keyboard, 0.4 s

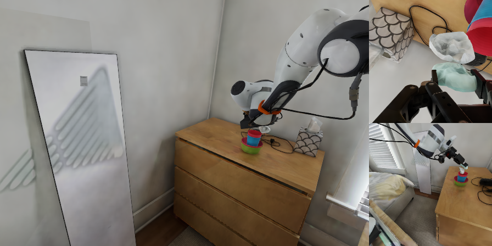R 447 327 936, 64 59 50, -77 41 50, 48. Camera 516, 2 36 93, 100 -7 0

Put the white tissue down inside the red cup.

> a15 r2 w19 i23 e10 j6 x40
